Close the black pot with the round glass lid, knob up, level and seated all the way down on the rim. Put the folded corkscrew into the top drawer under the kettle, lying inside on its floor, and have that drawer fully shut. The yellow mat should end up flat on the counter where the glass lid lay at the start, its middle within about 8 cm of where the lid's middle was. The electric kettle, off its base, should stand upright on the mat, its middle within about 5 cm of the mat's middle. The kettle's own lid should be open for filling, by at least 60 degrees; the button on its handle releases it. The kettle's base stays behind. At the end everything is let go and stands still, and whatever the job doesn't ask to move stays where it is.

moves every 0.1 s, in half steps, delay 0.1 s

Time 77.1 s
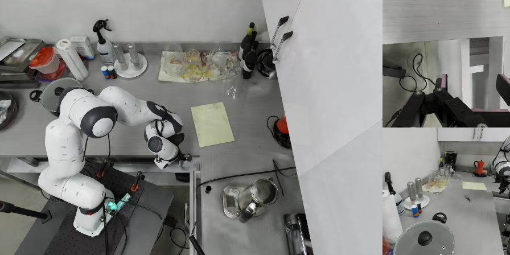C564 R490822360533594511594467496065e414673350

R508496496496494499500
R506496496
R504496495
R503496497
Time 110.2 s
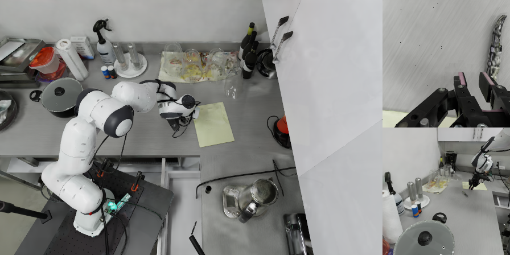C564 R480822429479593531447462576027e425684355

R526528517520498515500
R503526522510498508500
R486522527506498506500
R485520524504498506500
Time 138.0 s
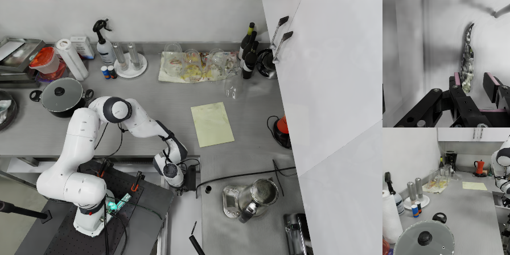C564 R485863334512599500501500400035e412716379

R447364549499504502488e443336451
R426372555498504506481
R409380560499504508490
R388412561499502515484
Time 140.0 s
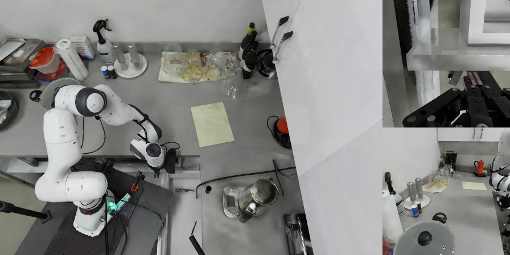C564 R451851353494600501500501400001e395691373

R505504498
hold
hold
R500494500
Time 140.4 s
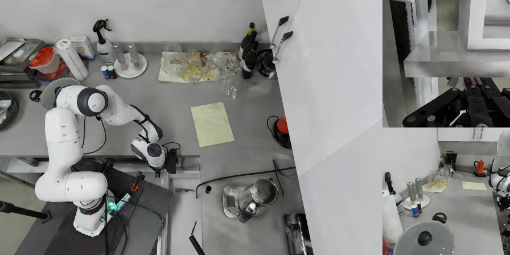C564 R452852353494600500500500400001e395693374

R500494500
R497494501
R497496501
R497496501
R497496501
R497496501
R497496501
R497496501
R497496501
R497496501
R496496499
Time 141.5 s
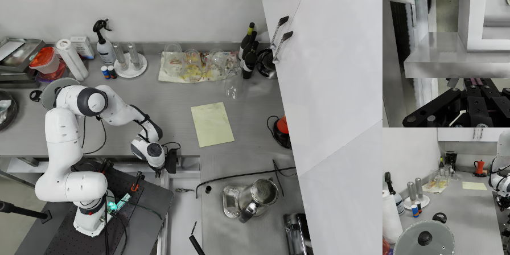C564 R452852353495600500500500400001e395693373

R496496499
R497498497
hold
hold
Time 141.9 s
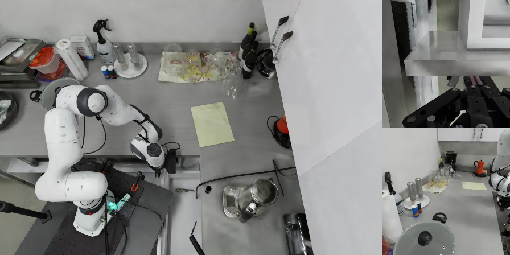C564 R451851353495600500500500400001e395692373

R513502498499500496500
R524506498499500491500
R537510498500500487500
R547516497499498485500
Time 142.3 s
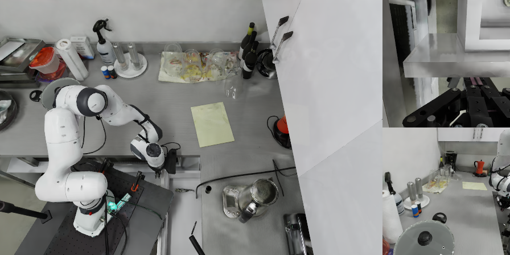C564 R452851352497600500499500400001e395692373

R572524495499498478500
R599534490498498470500
R625540486496498463500
R644546482494498458500
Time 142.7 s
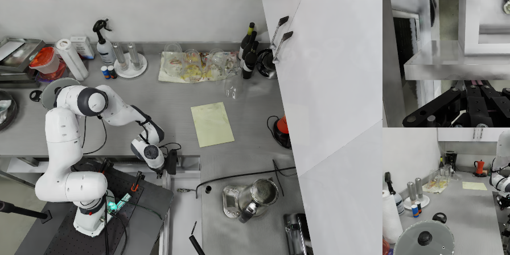C564 R457852352505600503498503400000e395695374

R655548480492496457500
R658548478490496454500e499642551
R655548480490496454500e495650545
R653548481490496456500
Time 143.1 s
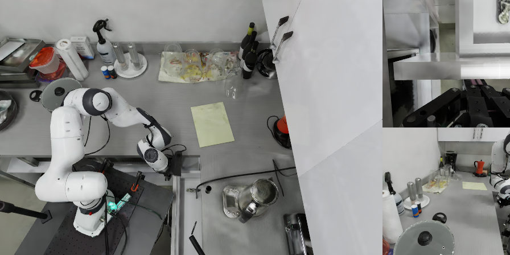C564 R473855351524597503498504400000e395706380

R650548482492494457500
R648548481492494457500
R648548483492494457500
R648548483492492457500
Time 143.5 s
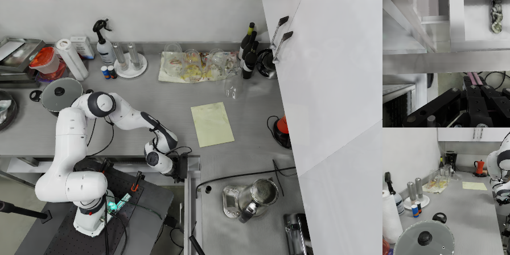C564 R490859348542591501497503400000e394722383

R638546486492492463500
R627542489492492468500
R606534492493492478500
R588526497494492487500e532576488
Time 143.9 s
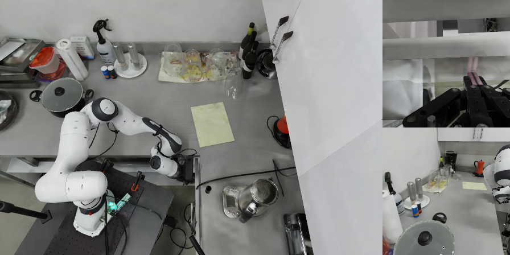C564 R503863347555583500497502400000e393738385

R570518501496492492500e537546490
R557516501498496495500
R548514502
R544512502
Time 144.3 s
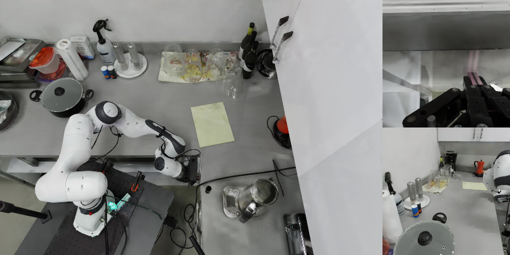C564 R511864346559580500498501400000e395745384

R540512501
R538512500498494499500
R538512500498494499500
R538514500498494499500
